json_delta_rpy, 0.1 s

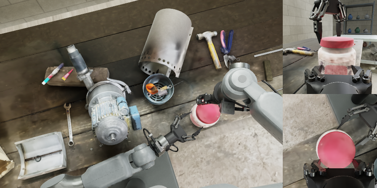R 301 -423 127, 0 0 -100, 39 92 0, 84. L 262 -369 64, 31 -94 -14, -95 -31 0, 80. Camera 186 -95 1073, 25 -7 -97, -29 -96 0

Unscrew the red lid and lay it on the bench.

{"right": {"position": {"x": 0.7, "y": -2.2, "z": 2.5}, "rotation": {"roll": -0.2, "pitch": 0.0, "yaw": -0.4}, "grip": 0.49}, "left": {"position": {"x": -1.7, "y": -0.4, "z": -0.8}, "rotation": {"roll": 0.1, "pitch": 0.1, "yaw": -0.2}, "grip": 0.85}}
